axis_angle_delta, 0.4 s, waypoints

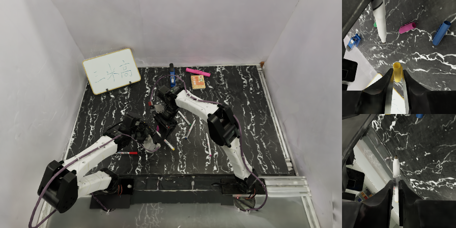R 211 65 102, -45 49 -74, 49 -56 -67, 9. L 267 149 94, 45 -47 -76, -53 54 -65, 13. Camera -170 0 954, 51 3 -86, 0 -100 -3

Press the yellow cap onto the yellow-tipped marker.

right position: 0.2 0.9 0.2; rotation: 0.85 0.52 -0.03 2.0; gripper: 0.0
left position: 0.1 -1.0 1.2; rotation: -0.50 -0.61 -0.62 4.4; gripper: 0.0
